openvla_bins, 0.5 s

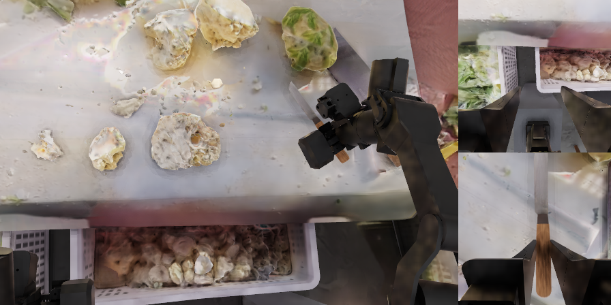R 198 -37 790, -26 3 96, 84 -49 24, 14. L -291 210 598, -15 -2 99, 99 -2 15, 56. Camera 779, 14 -24 -96

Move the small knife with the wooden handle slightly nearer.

132 127 115 128 128 128 20 128 128 128 128 128 128 166
